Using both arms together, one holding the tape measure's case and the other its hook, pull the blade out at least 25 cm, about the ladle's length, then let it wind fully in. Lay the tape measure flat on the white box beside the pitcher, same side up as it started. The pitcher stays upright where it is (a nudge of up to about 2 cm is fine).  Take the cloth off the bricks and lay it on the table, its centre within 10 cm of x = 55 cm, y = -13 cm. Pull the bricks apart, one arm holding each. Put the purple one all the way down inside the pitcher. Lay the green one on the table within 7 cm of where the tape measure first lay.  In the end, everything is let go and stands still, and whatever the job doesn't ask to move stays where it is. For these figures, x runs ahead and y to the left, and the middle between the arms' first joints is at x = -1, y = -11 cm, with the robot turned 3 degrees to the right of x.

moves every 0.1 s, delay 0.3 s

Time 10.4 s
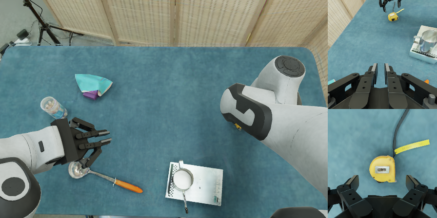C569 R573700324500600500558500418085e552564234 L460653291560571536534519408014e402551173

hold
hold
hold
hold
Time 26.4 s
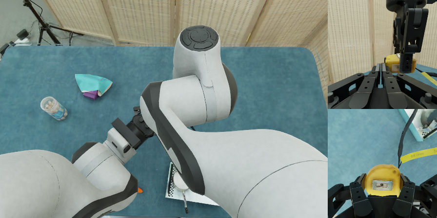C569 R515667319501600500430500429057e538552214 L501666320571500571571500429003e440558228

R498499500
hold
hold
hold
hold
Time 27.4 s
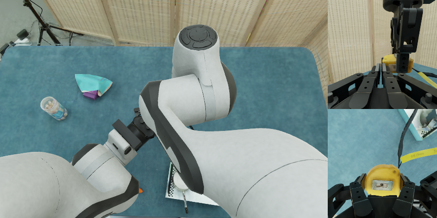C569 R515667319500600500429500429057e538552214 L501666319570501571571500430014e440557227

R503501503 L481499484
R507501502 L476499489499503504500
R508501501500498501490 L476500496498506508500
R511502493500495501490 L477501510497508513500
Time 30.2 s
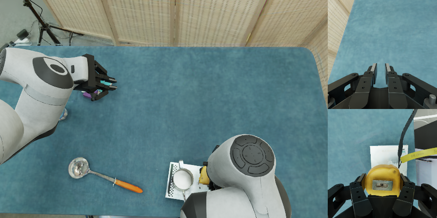C569 R535678265500600499485499401057e552548172 L452676345551583522504523403016e433560234

R502530498 L479515513494508516519
R501527499 L479519512495509517536
R500523500 L481519510496508515526
R499513501 L489513505497504510517
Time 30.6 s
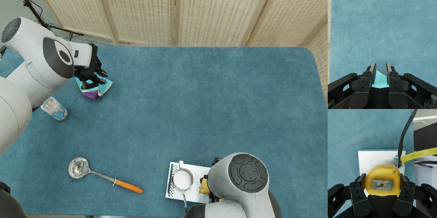C569 R536692261500600499485499401057e550547182 L443681352532594511487516402028e436566241

R499508502 L491509504497504508528
R500506502 L489508504497505508520
R500508501 L489510505497504508519
R500508500 L492510504498503507509
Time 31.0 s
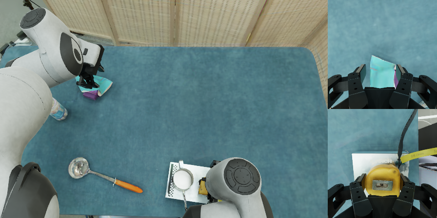C569 R536698261500600499485499401057e547547191 L438687355518598506477510403055e440572247

R499504501 L495504502498501504500
R500503501 L495502501499501503510
R500502501 L493504501498502504510
R500503501 L494506502498502505510
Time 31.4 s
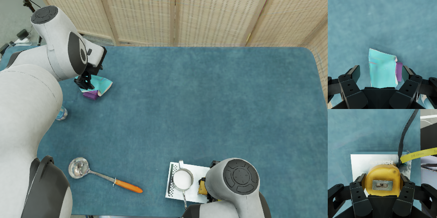C569 R536701261500600499485499401057e547547195 L435690357508600502471504404075e442576250

R499503501 L496506503498502505500
R499504501 L495505502499502505500
R500502501 L495503500499501503500
L497501500
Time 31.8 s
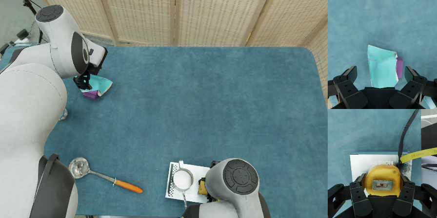C569 R536701261500600499485499401057e546547196 L433692358503600501468502405085e443577251

hold
hold
L499500499
hold
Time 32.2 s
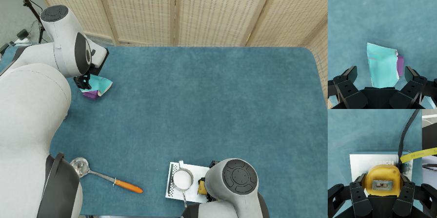C569 R536702261499600499485499401057e546547197 L432693359500600500467500406085e444579252

hold
hold
hold
L500505499
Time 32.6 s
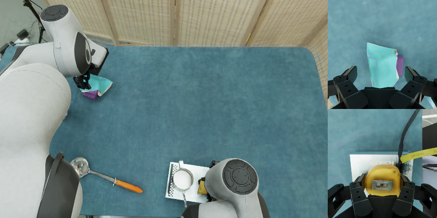C569 R536702261499600500485499401057e546547197 L432693359500600500467500406085e444579252

L500510498
R500499500500500500514 L500514499500501500500
L501515500
R500488500500500500521 L501515500
R500478499500500500515 L501516500
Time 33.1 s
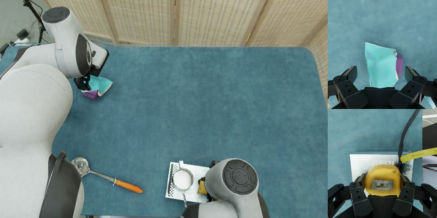C569 R536702261499600500485500401057e546547196 L431696358499600499467499406085e444580253

R501467498500500499507 L501513500501501499500
R502465497 L501509500
R501467498 L501506500
R501468498 L501505500
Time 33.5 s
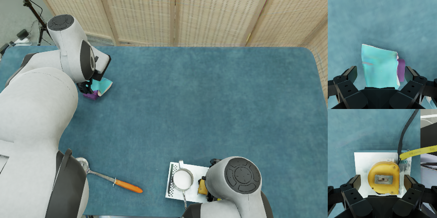C569 R536694262499600500486500401078e549547186 L431702358499600499466499406085e445583254

R502470499 L501505501
R502474499 L501503501
R502479499 L500502501
R501489499
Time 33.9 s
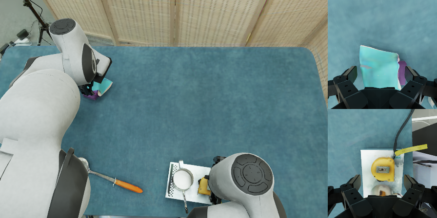C569 R536681261499600500486500401078e553548170 L431705358499600500466499406085e445584255

R501490499
R502490499
R502488499 L501501501
R502491498
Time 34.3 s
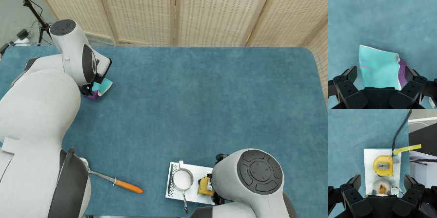C569 R536675262500600500486500401078e554550162 L431705358499600500466500406085e445584255

R501493498 L500501500
R501493499
R501491499 L501501500
R502493499
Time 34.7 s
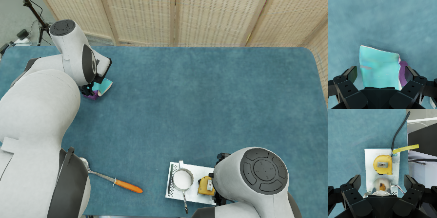C569 R536671261500600500486500401078e555551159 L431705358500600500466500406085e445584255

R502496499 L500501500500500500466
R502499499 L500500500500500500466
L500500500500500500469
L500500500500500500479
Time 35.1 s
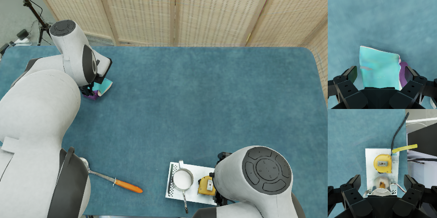C569 R536668261500600500486500401078e555552157 L432705358500600500466500406082e445584255

L500500500500500500489
hold
hold
hold
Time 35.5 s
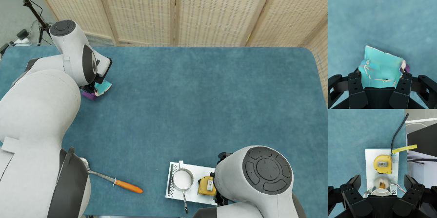C569 R536668261500600500486500401078e555552157 L432705358500600500466500406052e445584255

hold
hold
hold
hold
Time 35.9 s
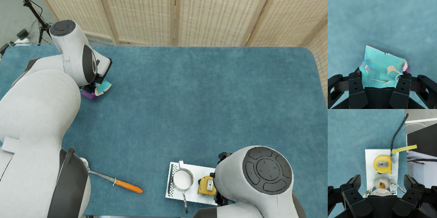C569 R536668261500600500485500401078e555552156 L432705358500600500466500406051e445584255

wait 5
L502488500
L503475500
L513463498500497500500
L521462494499494501500
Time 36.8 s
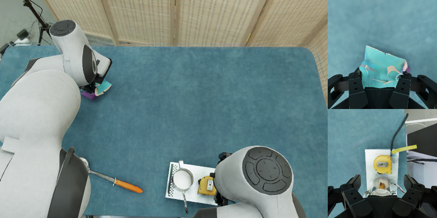C569 R536668261500600500485500401078e555552156 L432705358500600500466500406051e445583255

L529477491499492501500
L531488490500491501500
L526494490500492501500
L526496488501492501500
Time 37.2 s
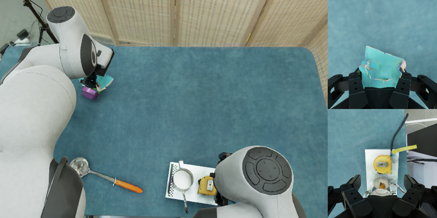C569 R536668261500600500485500401078e555552156 L438692357501600500471500404051e446578250

L528498485501491500500
L529501483500490500500
L529502483500490500500
L528502484501491501500
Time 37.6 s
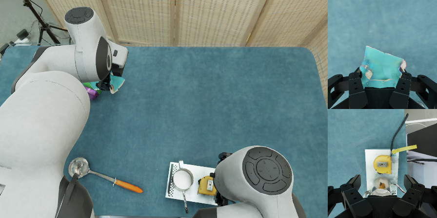C569 R536668261500600500485500401078e555552156 L452690351500600500485500401051e451575245

L529504481501490501500
L517502488500494500500e501495493
L516502490500495500500e500495495
L519502488500492500500
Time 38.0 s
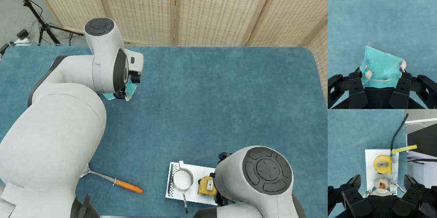C569 R536668261500600500485500401078e555552156 L465692343500600500500500400051e455572240

L531505481501491501500
L533511481501490501500
L525514485501489500500
L519514489500490500500
